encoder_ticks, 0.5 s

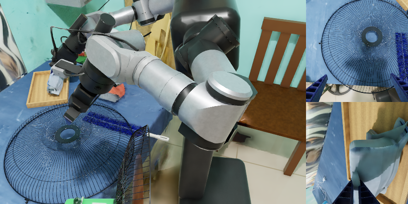R joints -64 -38 50 -61 -54 37 18, 645 -130 104, 68 22 -70, -67 -21 -72, 10. L joints 36 91 59 -137 93 67 64, 337 312 300, 53 -17 -83, -28 -96 2, 103. Camera 59 861 835, 8 -75 -66, -99 -11 0
1322,1619,2616,1357,1434,2473,2250,10,2457,3084,2724,487,3108,2811,2778,103

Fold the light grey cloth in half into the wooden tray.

1283,1681,2618,1497,1372,2437,2157,0,2457,3084,2724,487,3108,2811,2778,103
